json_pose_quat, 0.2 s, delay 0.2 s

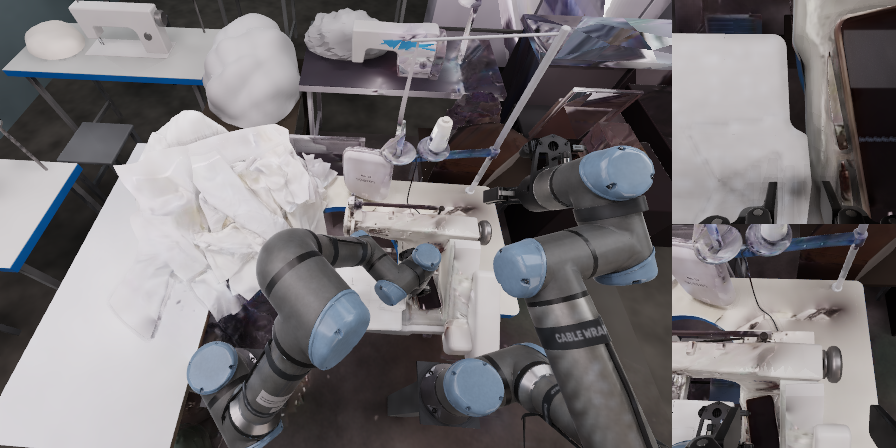R 374 -359 551, 48 0 -88, 3 -100 1, 88. L 300 -207 74, -1 1 -100, 0 -100 -1, 33. Camera -93 11 1160, 52 3 -85, 7 -100 1
{"right": {"position": [0.374, -0.359, 0.551], "rotation": [0.002, 0.969, 0.015, 0.247], "gripper": 0.088}, "left": {"position": [0.300, -0.207, 0.074], "rotation": [0.004, -1.000, -0.001, 0.003], "gripper": 0.033}}

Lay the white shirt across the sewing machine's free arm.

{"left": {"position": [0.300, -0.183, 0.182], "rotation": [0.002, -1.000, -0.001, 0.001], "gripper": 0.086}}
